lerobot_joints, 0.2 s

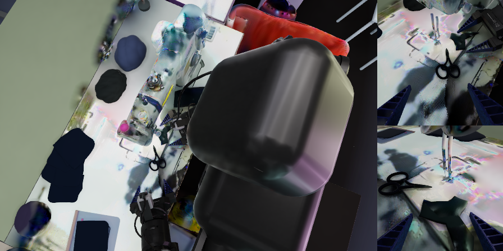R joints 0 -42 54 -111 22 13 -49, 273 -12 8, 60 68 -43, 75 -66 0, 96. L joints 2 97 -55 -136 -80 14 -35, 227 191 105, 49 -63 -60, -79 -61 -1, 96. Camera 133 57 899, 7 -16 -98, -92 -39 0
{"right_j1.pos": -0.4, "right_j2.pos": -41.7, "right_j3.pos": 53.8, "right_j4.pos": -111.0, "right_j5.pos": 22.1, "right_j6.pos": 12.9, "right_j7.pos": -49.2, "right_grip.pos": 92, "left_j1.pos": 2.3, "left_j2.pos": 96.8, "left_j3.pos": -54.7, "left_j4.pos": -135.7, "left_j5.pos": -80.2, "left_j6.pos": 14.2, "left_j7.pos": -34.8, "left_grip.pos": 93}

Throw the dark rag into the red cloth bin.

{"right_j1.pos": -0.2, "right_j2.pos": -41.3, "right_j3.pos": 53.6, "right_j4.pos": -110.2, "right_j5.pos": 22.4, "right_j6.pos": 12.3, "right_j7.pos": -49.2, "right_grip.pos": 91, "left_j1.pos": 2.3, "left_j2.pos": 96.8, "left_j3.pos": -54.7, "left_j4.pos": -135.7, "left_j5.pos": -80.2, "left_j6.pos": 14.2, "left_j7.pos": -34.8, "left_grip.pos": 93}
